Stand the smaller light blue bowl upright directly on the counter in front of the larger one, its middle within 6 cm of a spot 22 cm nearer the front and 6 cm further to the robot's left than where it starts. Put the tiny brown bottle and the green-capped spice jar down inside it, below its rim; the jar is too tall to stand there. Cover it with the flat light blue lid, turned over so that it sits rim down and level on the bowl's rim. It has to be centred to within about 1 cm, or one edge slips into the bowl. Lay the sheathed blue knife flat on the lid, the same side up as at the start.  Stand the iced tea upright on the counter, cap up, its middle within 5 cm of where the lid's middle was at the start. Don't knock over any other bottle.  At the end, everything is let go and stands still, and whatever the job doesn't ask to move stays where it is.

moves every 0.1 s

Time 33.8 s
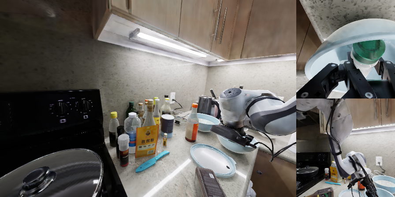C511 R630586366548585522454502589038e631451270

R495511507
R494508507
R494507506
R494506506
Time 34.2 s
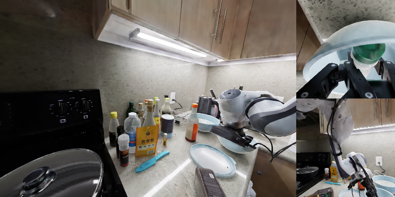C511 R630587366548585523454502589038e631452271

R494506506
R496506505
R497505503
R499503502
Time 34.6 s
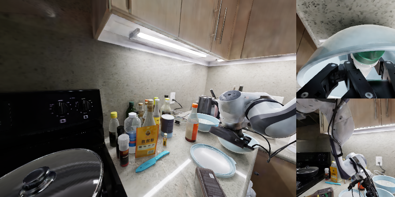C511 R629588367546585524453500588038e631453272

hold
hold
hold
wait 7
R500499499500500499514
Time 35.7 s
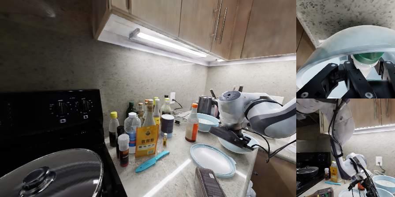C511 R629589368546585525453500588038e631453272

R500499499500500499514
R500499499500500499514
R501499499500501500508
R502499499
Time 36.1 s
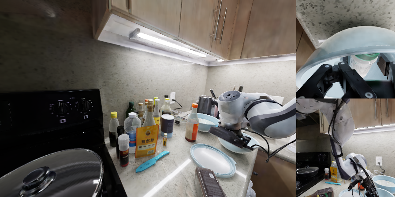C511 R629589368546585525453500588052e631453272

R502499499
R501499499
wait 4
R492478494500501502500
R484456489500503504500
R472441483499505509500
R466433476498505512500
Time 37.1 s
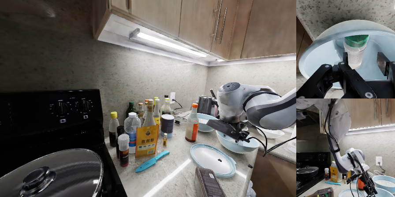C511 R623578368542587524458495591052e630449266

R463449471498507516500
R464468469498508520500
R464486469497509522500
R462496473498509524500
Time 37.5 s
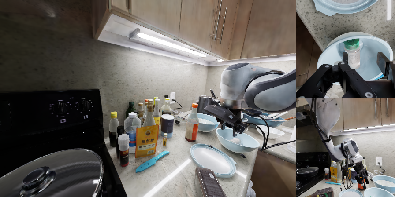C511 R611566360527594520470489595052e629442254

R461499476499510525500
R460498478500510525500
R460497479501510525500
R460495480501510525500
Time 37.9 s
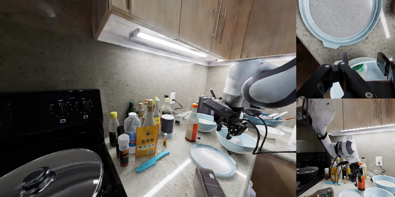C511 R597566354505598517486484598052e628441249

R461494480502510525500
R461494481502510525500
R462494482503511524500
R463494482503511523500
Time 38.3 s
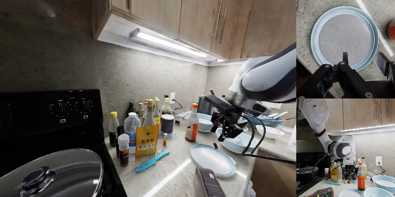C511 R584565349481597517504483598052e626439244

R463495485503511523500
R461497488503511523500
R460502497503512522500
R459507505503512522500
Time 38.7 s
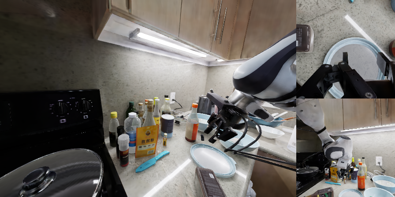C511 R572563345462590521519485597052e624439241

R472508508502508515500
R472514517502507514500
R468517526502508515500
R467517529502508515500
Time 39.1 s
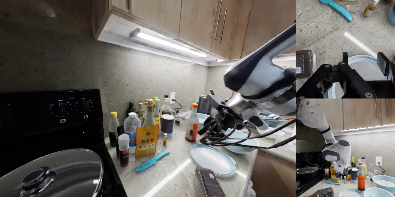C511 R562565346448581527531488594052e623441247

R465522533501508515500
R465525537501508515500
R465525539501508514500
R474522535501507511500
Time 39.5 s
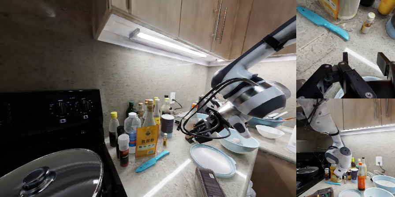C511 R552569352439573531539494592052e623445259

R478521533501506509500
R481519530501506508500
R483516527502506507500
R484515523502505506500
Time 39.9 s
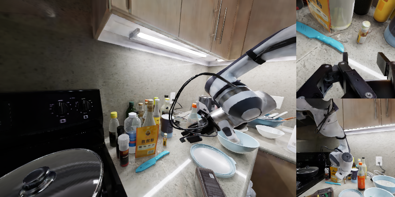C511 R546573358434567534544497590052e624451269

R486514520501504505500
R489512517501504504500
R491511516501503503500
R492510515501503503500
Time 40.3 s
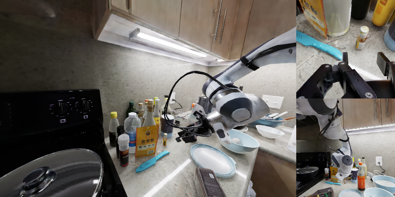C511 R543575361432564536547499588052e624454273

R493510514501503503500
R493510513501503503500
R495509512501502502500
R497508510
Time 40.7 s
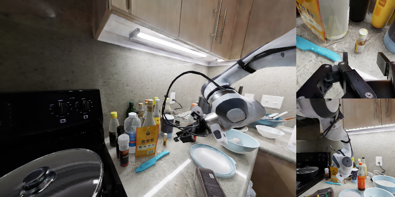C511 R541576363431562538548500588052e623456275

R498507509
R499506507
R500506507
R500505506
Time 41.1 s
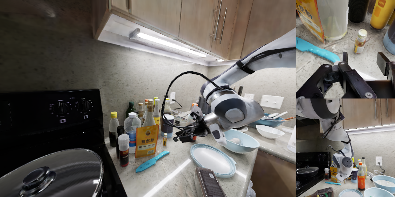C511 R541577364431562538549500587052e623457276

R500505505
R500504504
R499502502
hold
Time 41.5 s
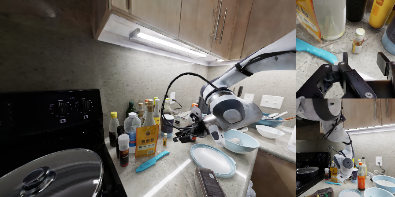C511 R541578365431562539549500587052e623458277

hold
hold
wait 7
R491508506500500500494
R482514511500500500494
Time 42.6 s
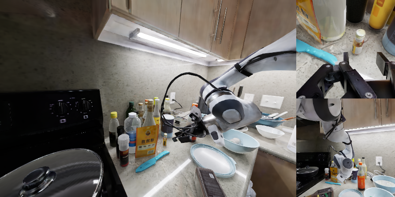C511 R540578365431561539549500587048e623459278

R476520515
R480520514
R483523514
R486522514
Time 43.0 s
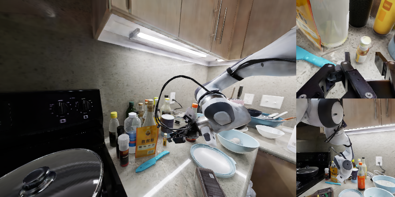C511 R533581368430560538548501588046e620463281

R488520514
R489519513
R490517511
R492515510
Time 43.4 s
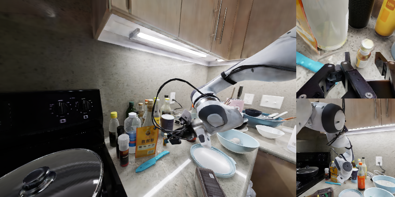C511 R530585370429560538548501588046e618467285

R493514509
R494514509
R494514508
R496512507
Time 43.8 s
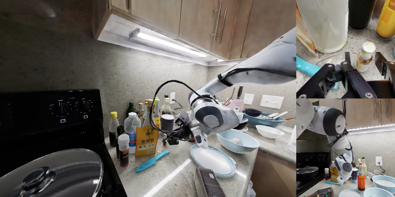C511 R528587372429560538548501588046e616469286

R498510506
R500509505
R501508504
R501507504
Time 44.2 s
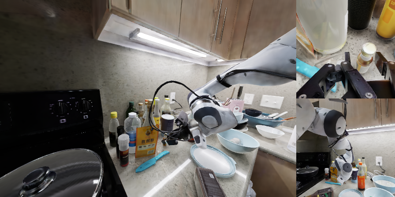C511 R527587372430560538548501588046e616470287

R501507503
R500506502
R500505501
R500502501
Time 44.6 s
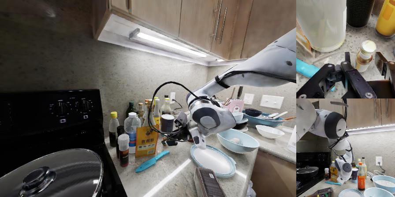C511 R528589373431561539549500587046e615471287

hold
hold
hold
hold
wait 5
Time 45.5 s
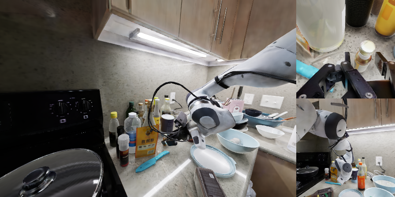C511 R527589373431561539549500587046e615472288

R500499499500500500460
R500499499500500500460
R501499499500500500460
R501499499500500500467
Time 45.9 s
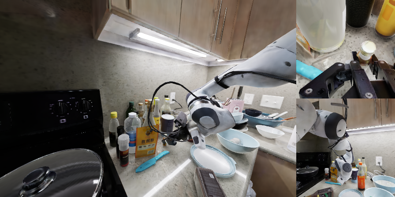C511 R527589373431561539549500587022e615472288

R501500499500500500477
R501500499500500500479
R501500499500500500479
R501500499500500500479
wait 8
R510480493500499497490
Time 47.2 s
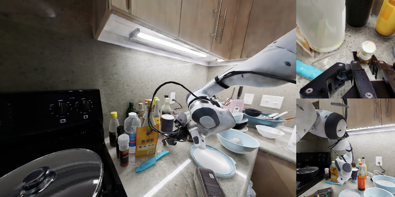C511 R528589373432562539549500587021e616471287

R520461488500497495490
R530456481501496492490
R536458475501495490490
R538467469501495488490
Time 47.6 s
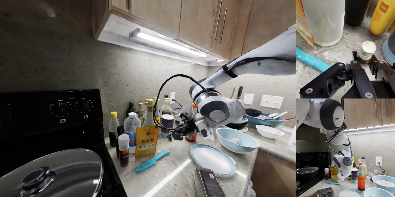C511 R536579370435566538546494589021e620462281

R539476465500494487490
R539481464500494487490
R539483464500494487490
R540483466500494487490
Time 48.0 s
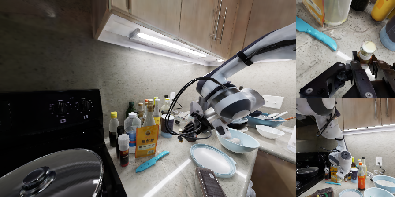C511 R547575361442574535538486591021e622452270

R540482467500494486490
R540481468500493486490
R542481471501493485490
R543481474501493485490
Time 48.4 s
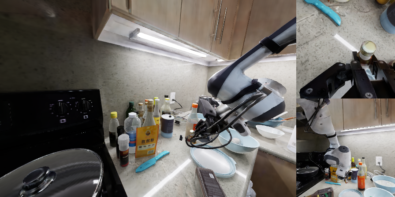C511 R558572354451581534530479593021e623446260

R538483477500493487490
R539484483499492485490
R540485489500492484490
R531488493499494486490
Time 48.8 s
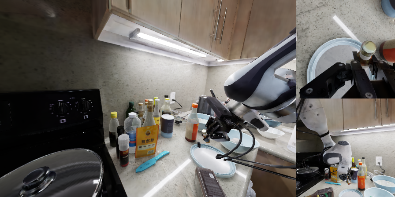C511 R574568350464588532517472595021e624441248

R531490499500494486490
R533491506500493484490
R527493508499494486490
R530494514499494485490
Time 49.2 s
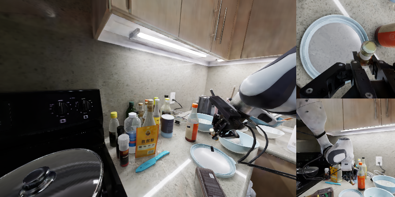C511 R584566352476592532505469595021e625439244

R532495519500493484490
R527495519500494486490
R529494524501494485490
R530494528501494484490
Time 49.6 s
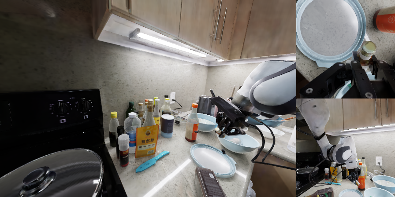C511 R593566355486594532494467594021e627439245

R526495527501495486490
R529497530501495485490
R531498533501494483490
R527499531501495485490
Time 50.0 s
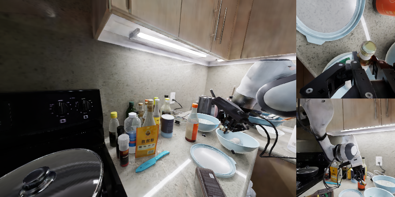C511 R603564360499594533481467593021e629440246

R530499534501495484490
R533500536502494483490
R529500533502495485490
R531504535502495484490
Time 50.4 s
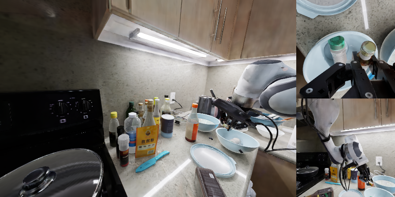C511 R614563367512593535468470590021e631441250

R533507537502494482490
R529508534502495484490
R521521531502496487490
R514533527502498490490
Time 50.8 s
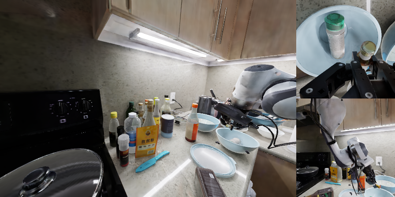C511 R622565372521590537459474587021e632443255

R509540524502499492490
R504534522502499494490
R501531521503500496490
R499526521503500497490
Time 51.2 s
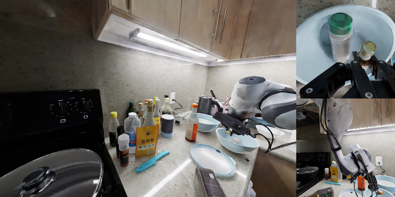C511 R626576374526589536456477587021e633447263

R498523520504500498490
R497521519504499498490
R498518518504499499490
R498516518503499499490
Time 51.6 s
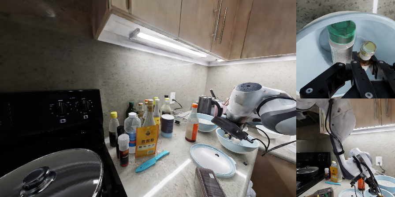C511 R626582375528589537456478587021e632450268

R498514517503499499490
R498514516503500499490
R497515515503500499490
R497515514503500499490
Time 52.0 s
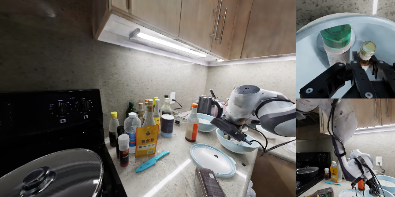C511 R626584376528588537456477587021e632451270

R498513513503499499490
R498510512
R498507513
R498504513503500499490
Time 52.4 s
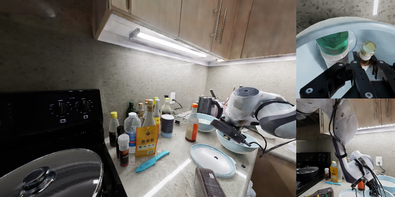C511 R626586376528588537455478587021e632452271

R498503513503500499490
R498503513503500499490
R497503511
R498503508
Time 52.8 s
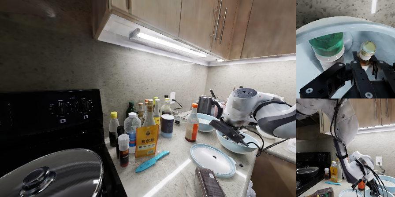C511 R626587378529587539455476586021e632453273

R499502505
R500500502
R500499501
hold
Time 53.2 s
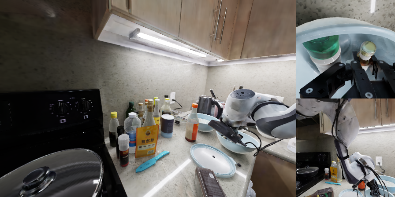C511 R626588379529587540455476586021e631454274

hold
R500499498
R500499498
R500499498
R500499498
R500499498
R500499498
R501498497500500500514
R502498495500500500512
R496479490500500500512
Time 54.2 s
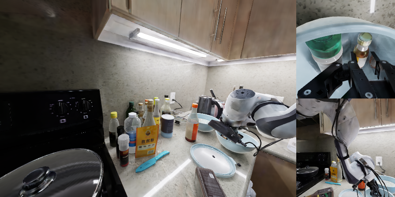C511 R625587380529587540455476586030e631453273

R491460485500500500505
R486443477499498502500
R484434470498495502500
R488443466496490504500
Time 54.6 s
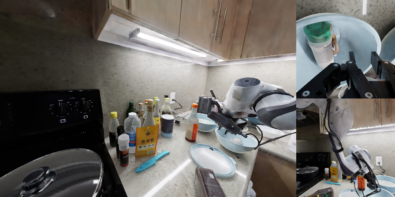C511 R620575379525587543454472584033e631449266

R492456464495485506500
R494471467495481508500
R494480470495479510500
R493484473496478511500
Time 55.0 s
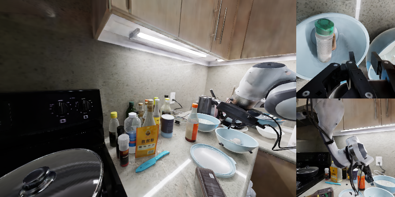C511 R616562372508590543443469576033e632442252

R492487477496480509500
R493489480498483507500
R492488480498482507500
R492488480498481508500
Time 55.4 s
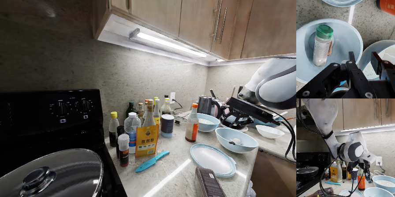C511 R613558369492591542435464566033e631440247

R493491482498484506500
R495495484498488504500
R496499486497492502500
R496502487497495501500
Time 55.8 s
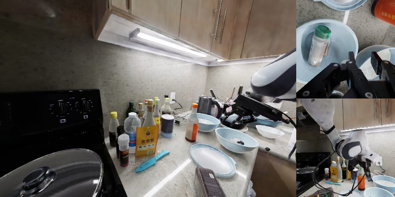C511 R612555367485590542430461560033e630439243

R497504488497497501500
R497504489497497501500
R497503489497497501500
R498502491497498501500
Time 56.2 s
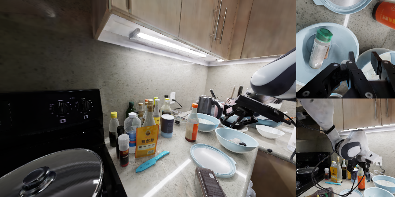C511 R612556366484590540429461559033e630439243

R499500494
R500500497
hold
hold
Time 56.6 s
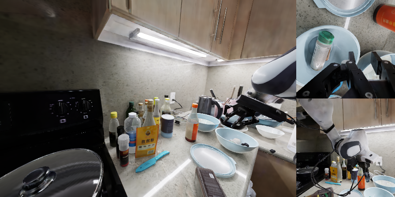C511 R611556364483591538429462559033e629439242

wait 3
R499501500e500500501
R499505497499498500500e500500502
R497510492498496501500e500500502
R495515486496493502500e500501503
R493520481495491503500e501501504
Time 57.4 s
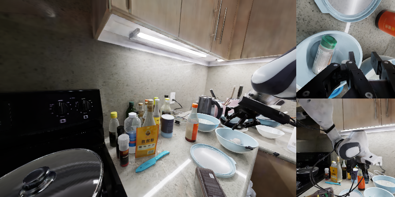C511 R611558362481591536427463557033e629439242

R491523477495489504500e501501505
R487526474495487505500e501501506
R484528471495486507500e501502507
R481528470496485508500e501502508
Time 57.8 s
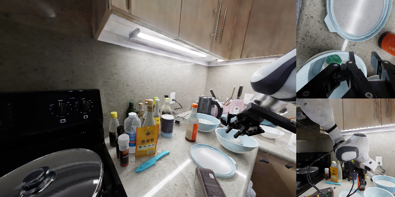C511 R606566352471592527422461549033e629439242

R480527471497485509500e501502509
R479525472498485509500e500502509
R479522473500485510500e500502509
R479519476501486510500e500502509
